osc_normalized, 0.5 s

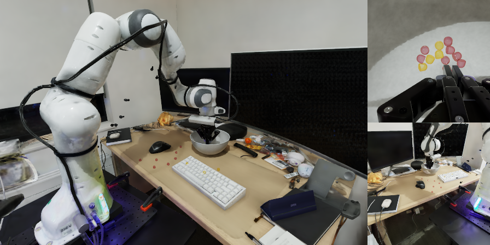R 600 -121 41, -3 -2 -100, -7 100 -2, 8. Camera -217 -560 503, 76 56 -34, 58 -81 -4

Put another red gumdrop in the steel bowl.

[0.001, -0.002, -0.002, -0.001, -0.004, -0.004, 0.99]
